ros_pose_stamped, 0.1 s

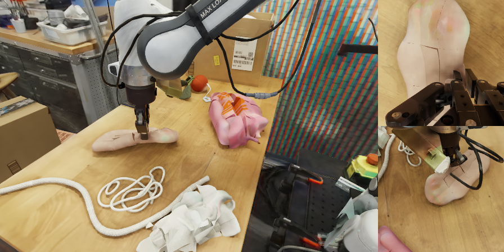R 637 164 69, 1 0 -100, -57 82 0, 9. Camera 291 539 447, 39 -72 -57, -87 -50 4
pose: {position: {x: 0.6368, y: 0.1643, z: 0.0687}, orientation: {x: -0.300, y: 0.954, z: 0.001, w: 0.003}}
gripper: {position: 0.0094}

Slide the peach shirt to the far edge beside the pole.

pose: {position: {x: 0.6844, y: 0.1394, z: 0.0669}, orientation: {x: -0.295, y: 0.954, z: 0.017, w: 0.050}}
gripper: {position: 0.0003}
